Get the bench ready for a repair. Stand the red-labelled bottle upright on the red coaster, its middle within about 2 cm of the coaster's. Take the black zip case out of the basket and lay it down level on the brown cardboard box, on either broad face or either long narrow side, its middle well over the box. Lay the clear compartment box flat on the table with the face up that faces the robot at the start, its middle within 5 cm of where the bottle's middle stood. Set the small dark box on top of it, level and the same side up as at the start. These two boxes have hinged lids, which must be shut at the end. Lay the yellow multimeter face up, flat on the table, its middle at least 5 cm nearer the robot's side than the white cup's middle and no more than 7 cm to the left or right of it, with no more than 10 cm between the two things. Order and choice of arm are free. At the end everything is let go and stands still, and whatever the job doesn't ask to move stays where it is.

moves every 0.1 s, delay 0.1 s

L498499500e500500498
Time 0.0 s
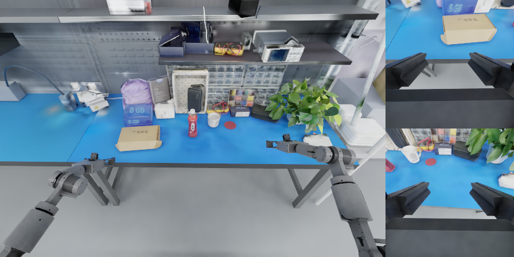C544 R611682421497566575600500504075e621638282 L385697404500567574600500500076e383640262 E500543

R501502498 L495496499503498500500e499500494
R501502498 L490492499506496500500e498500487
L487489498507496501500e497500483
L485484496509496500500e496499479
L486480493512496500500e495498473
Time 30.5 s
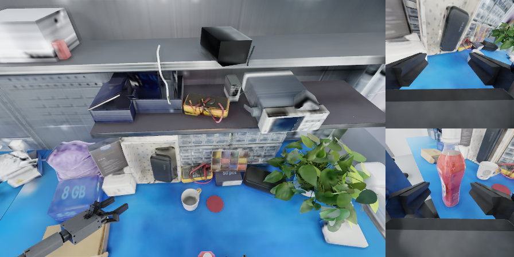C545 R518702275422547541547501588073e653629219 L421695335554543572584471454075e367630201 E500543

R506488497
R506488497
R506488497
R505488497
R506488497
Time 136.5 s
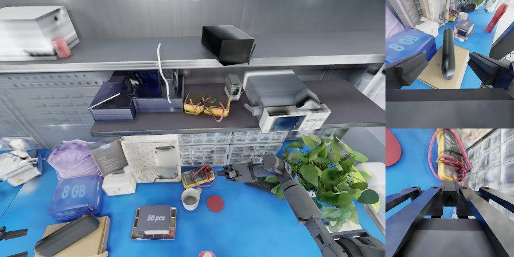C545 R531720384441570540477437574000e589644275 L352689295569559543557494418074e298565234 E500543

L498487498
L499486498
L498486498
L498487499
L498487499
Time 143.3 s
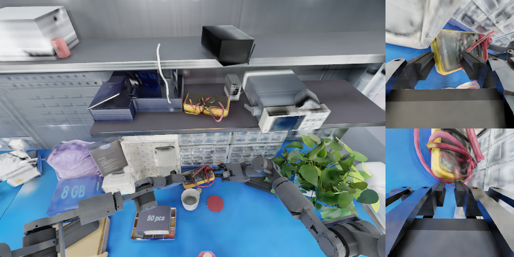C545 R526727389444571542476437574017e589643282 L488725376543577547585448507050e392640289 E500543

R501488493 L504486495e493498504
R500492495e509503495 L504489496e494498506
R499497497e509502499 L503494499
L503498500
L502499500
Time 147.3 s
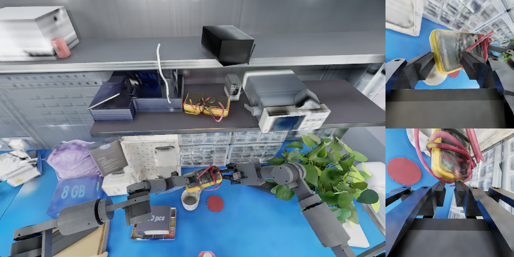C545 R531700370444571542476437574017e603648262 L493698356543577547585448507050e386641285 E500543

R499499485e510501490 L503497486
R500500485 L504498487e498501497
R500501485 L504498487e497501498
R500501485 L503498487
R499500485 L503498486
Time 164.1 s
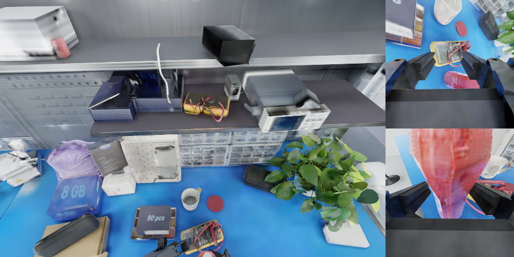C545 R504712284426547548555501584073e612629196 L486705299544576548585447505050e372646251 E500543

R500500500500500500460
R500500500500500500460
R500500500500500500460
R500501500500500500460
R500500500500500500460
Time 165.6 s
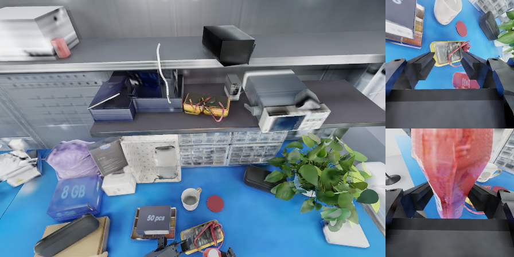C545 R508703284426548548554500584060e612623190 L486705299544576548585447505050e372646251 E500543

R505487500
R504490500
R502496500e505500500
Re506502502
hold
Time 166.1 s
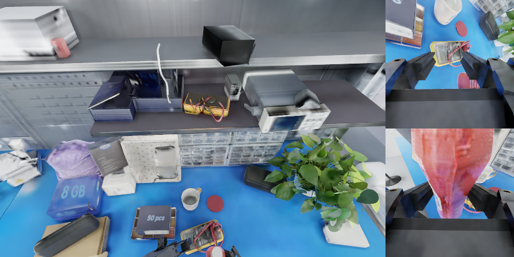C545 R511698284426548548555501584060e612621187 L486705299544576548585447505050e372646251 E500543

hold
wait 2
R499499503e501502502
R497496511502502502490e501505505
R496491521505504504490e500508508
R496487531505506505490e498511511
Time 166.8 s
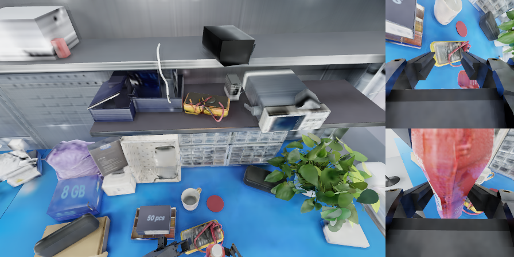C545 R510697287426546550556500583060e613623189 L486705299544576548585447505050e372646251 E500543

R497485540506508506490e497514515
R498484547507511506490e496517519
R502485551506513506490e496518522
R505486554505513505490e495519524
R509491555504514505490e494519526
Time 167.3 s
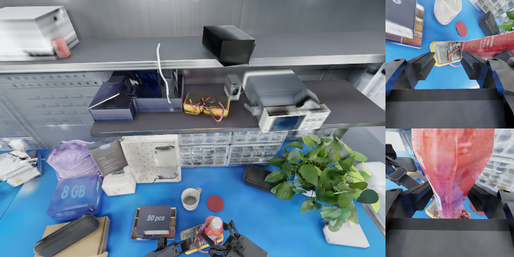C545 R509690308432533566569497572060e612630197 L486705299544576548585447505050e372646251 E500543

R512495555504515502490e494519529
R514500551502514500490e492517529
R518506553496518504490e494519534
R520515552494518502490e494520538
R515519539493514501490e492515533
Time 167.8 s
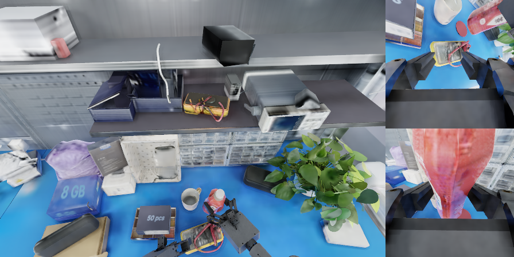C545 R515689334451528583586498552060e608639211 L486705299544576548585447505050e372646251 E500543

R512520530493511499490e492512529
R510521524493509497490e493510527
R507522519492507497490e493509525
R504520513492505498490e494506521
R502517509494504499490e496505517
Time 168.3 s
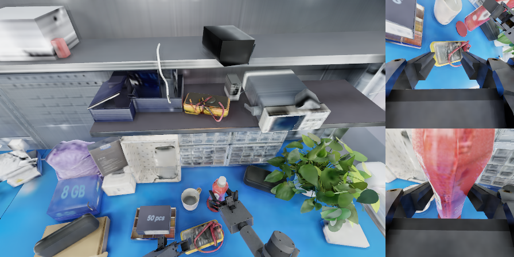C545 R523702352471542586595500532060e604645227 L486705299544576548585447505050e372646251 E500543

R501512506495502499490e497504513
R500507503497501499490e498502507
R500502501e499501503
hold
hold
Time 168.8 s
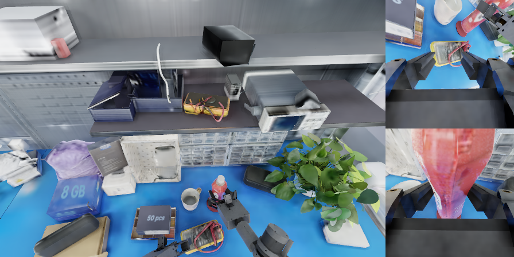C545 R523706353475548584596501529060e602647232 L486705299544576548585447505050e372646251 E500543

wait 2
R500503500
R500506500
R500505500
R499504500e505502507
R500504500e506503509
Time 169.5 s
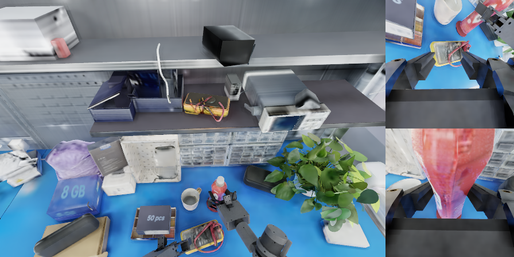C545 R523708353474548584596500529060e602647232 L486705299544576548585447505050e372646251 E500543

R500504501
R500504501
R500503500
R500503500
R500503500e505502507
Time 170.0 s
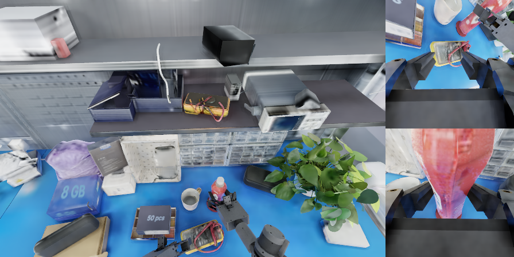C545 R523710353475548584596500529060e603647234 L486705299544576548585447505050e372646251 E500543

R500504500e506502509
R500503501
R501503501
R500504500
R500504500
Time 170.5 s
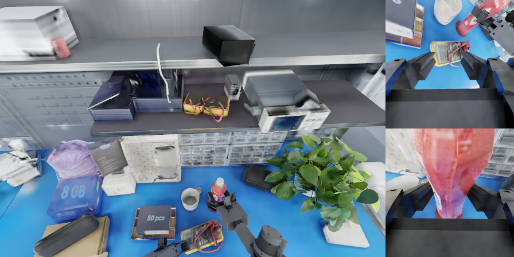C545 R523711353474548584596501529060e604648237 L486705299544576548585447505050e372646251 E500543

R500502500
Re504501506
Re504501506
hold
hold
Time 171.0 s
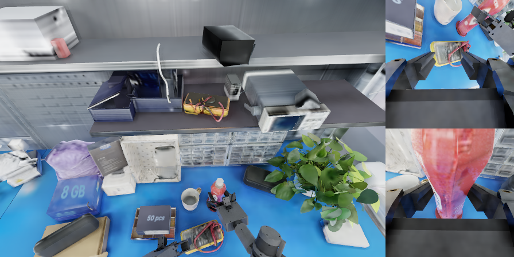C545 R523712353474547584596500529060e605648238 L486705299544576548585447505050e372646251 E500543

R500501500500500500516
R500501500500500500516
R500500500500500500515
R500500500500500500507
hold
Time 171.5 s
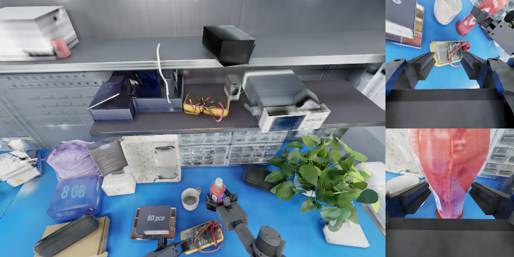C545 R523712353474547584596501529073e605648238 L486705299544576548585447505050e372646251 E500543

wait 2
R501498495
R503494490
R504494488
R504495487
R504495487
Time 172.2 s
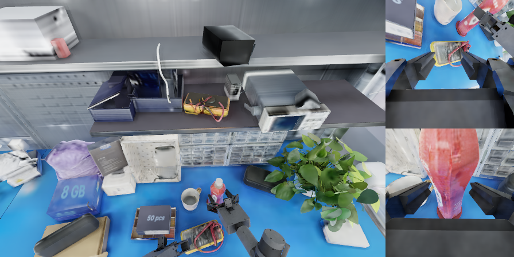C545 R524709350474547584596501529073e607648235 L486705299544576548585447505050e372646251 E500543

R504494488e510499494
R503496492e508500499
R502496493
R503493490
R504492489
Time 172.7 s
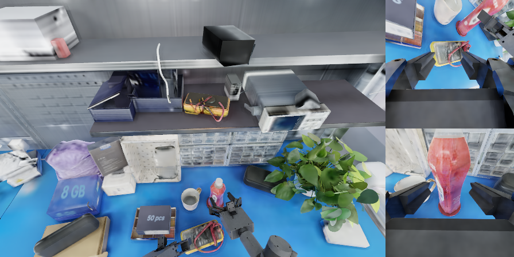C545 R525706345474547584596501529073e610647232 L486705299544576548585447505050e372646251 E500543

R504492490
R503492490
R503492489
R502495494
R502494496
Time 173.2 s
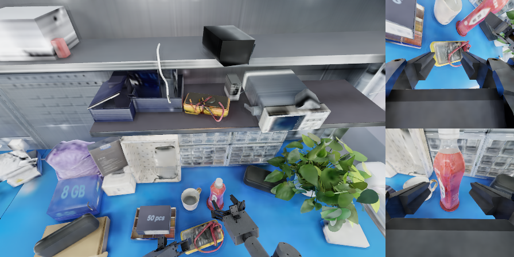C545 R527701340474547584596501529073e613645227 L486705299544576548585447505050e372646251 E500543

R502489496
R502488496
R502487496
R502487496
R502487496
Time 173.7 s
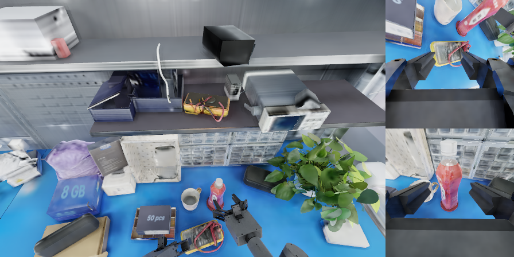C545 R528696338474547585596501529073e615645225 L486705299544576548585447505050e372646251 E500543

R501493497e505500501
R500499499
hold
hold
hold
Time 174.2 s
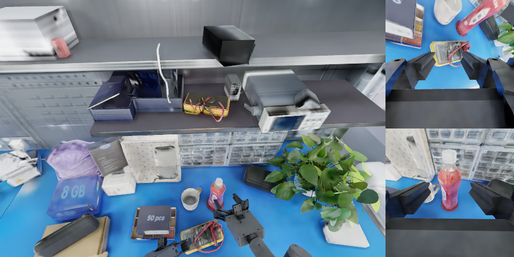C545 R528692337474547584596501529073e616644225 L486705299544576548585447505050e372646251 E500543

hold
hold
hold
hold
hold
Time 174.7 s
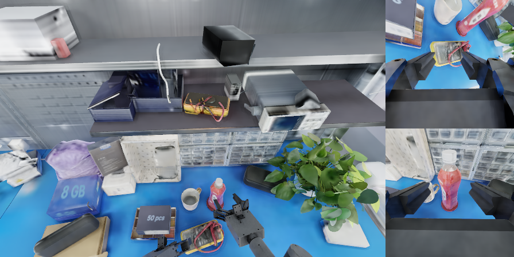C545 R528692337474547584596501529073e616644225 L486705299544576548585447505050e372646251 E500543

hold
hold
hold
hold
hold
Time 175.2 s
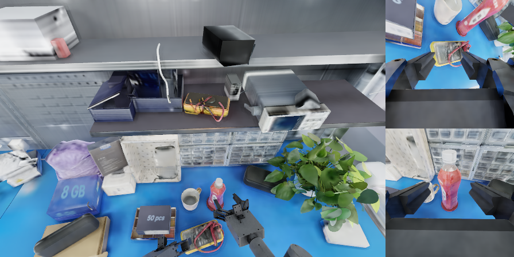C545 R528692337474547584596501529073e616644225 L486705299544576548585447505050e372646251 E500543

done
